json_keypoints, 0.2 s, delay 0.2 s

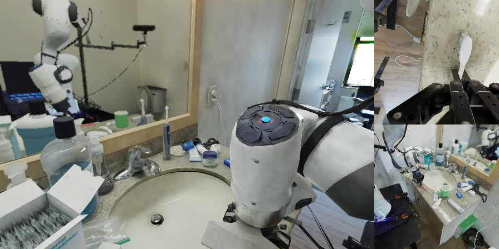R 363 106 18, 8 -33 -94, 97 25 -1, 7. Camera 239 441 409, 68 -65 -33, -68 -73 4
{"arm": {"points": [353.4, 145.3, 130.7, 349.7, 102.5, 17.8, 376.3, 109.3, 17.7]}}

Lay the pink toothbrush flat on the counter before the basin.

{"arm": {"points": [353.3, 144.0, 132.3, 353.4, 102.0, 19.5, 372.9, 107.0, 19.4]}}
